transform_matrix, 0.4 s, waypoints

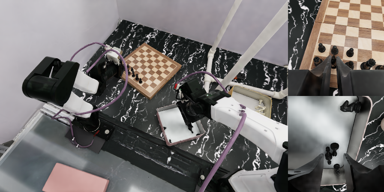R 202 -96 60, 30 12 -95, 74 -66 15, 34. L 333 314 68, 96 -14 -25, -14 -99 0, 8. Camera -120 -10 712, 45 20 -87, 42 -91 1
right matrix: 0.607 0.735 0.302 0.202 0.742 -0.660 0.116 -0.096 0.284 0.154 -0.946 0.060; gripper: 0.034
left matrix: 0.244 -0.139 0.960 0.333 -0.032 -0.990 -0.136 0.314 0.969 0.003 -0.246 0.068; gripper: 0.008

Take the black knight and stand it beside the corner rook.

right matrix: 0.615 0.726 0.309 0.206 0.726 -0.674 0.139 -0.096 0.309 0.139 -0.941 0.049
left matrix: 0.270 -0.139 0.953 0.333 -0.024 -0.990 -0.138 0.314 0.962 0.015 -0.271 0.063; gripper: 0.023
